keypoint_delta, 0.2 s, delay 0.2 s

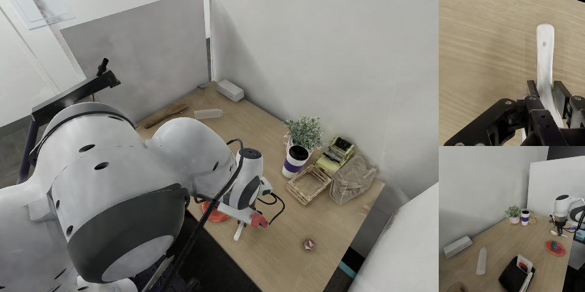R 91 816 272, 0 96 -27, -89 12 44, 23. Camera 868, 0 78 62, 100 0 0

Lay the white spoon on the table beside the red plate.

R499522498480502508522496488
